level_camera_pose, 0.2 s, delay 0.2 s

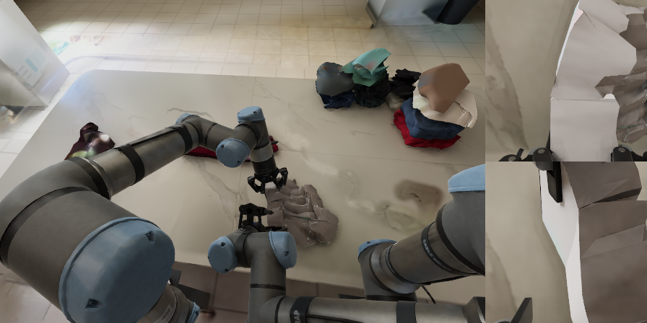R 66 785 239, 44 77 45, 90 -36 -26, 87. L 76 740 340, 24 89 -39, 97 -19 16, 43. Camera 875, -3 84 54, 100 4 0
R516696310544577545590464474087 L519685335524589461597481516043

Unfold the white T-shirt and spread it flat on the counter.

R517696308544578545590464474088 L519685336524589462597481516005
